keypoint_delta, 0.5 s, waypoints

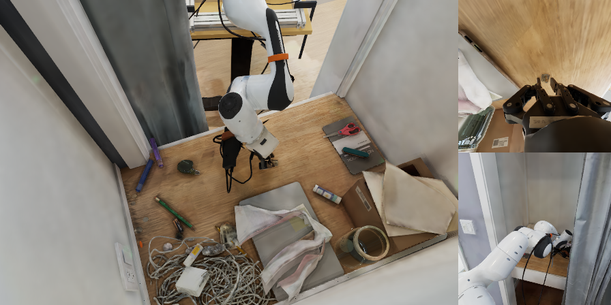R 139 961 456, 41 91 -3, 3 1 100, 32. Camera 993, 0 89 45, 100 0 0

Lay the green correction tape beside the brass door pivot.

R455444494466513487466514515
